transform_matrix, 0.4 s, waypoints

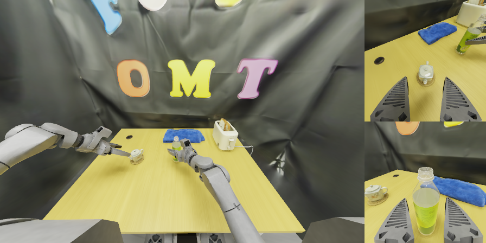R 427 63 117, 80 42 -42, 46 -89 0, 110. L 372 398 142, 50 -40 -77, -62 -79 0, 103. Base. Camera -118 26 648, 86 -1 -50, -1 -100 1
right matrix: 0.377 0.459 0.804 0.427 0.193 -0.888 0.416 0.063 0.906 -0.001 -0.424 0.117; gripper: 0.110
left matrix: 0.607 -0.615 0.503 0.372 -0.471 -0.788 -0.396 0.398 0.640 0.004 -0.768 0.142; gripper: 0.103
base: 0.000 0.000 0.000

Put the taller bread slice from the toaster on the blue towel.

right matrix: 0.365 0.461 0.809 0.424 0.189 -0.888 0.420 0.061 0.912 0.000 -0.411 0.126; gripper: 0.115
left matrix: 0.607 -0.615 0.503 0.372 -0.470 -0.788 -0.397 0.398 0.641 0.004 -0.768 0.141; gripper: 0.105
base: 0.000 0.000 0.001
